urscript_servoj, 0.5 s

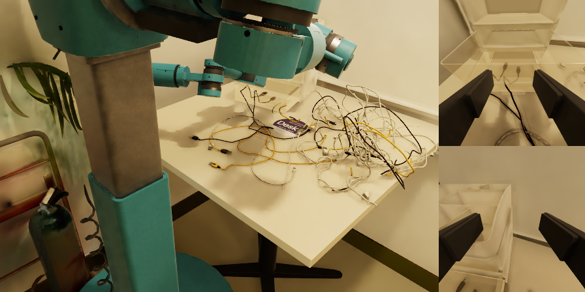R joints 164 -112 -78 6 3 -9 -19, 814 57 258, 91 35 -21, 35 -94 -1, 71. L joints -102 -103 150 -75 57 78 -81, 609 145 125, 86 21 -46, 24 -97 -1, 50. Camera -332 -653 616, 59 61 -53, 72 -69 0
servoj([2.8622, -1.9465, -1.3623, 0.0986, 0.0476, -0.1525, -0.3386]) # right
rq_move(2) # right
servoj([-1.7797, -1.8046, 2.6266, -1.3086, 1.0016, 1.3693, -1.4063]) # left
rq_move(76) # left

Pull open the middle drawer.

servoj([2.8352, -1.9490, -1.3910, 0.0375, 0.0608, -0.1108, -0.3562]) # right
rq_move(0) # right
servoj([-1.7881, -1.8124, 2.6290, -1.3545, 0.9862, 1.4046, -1.3579]) # left
rq_move(139) # left
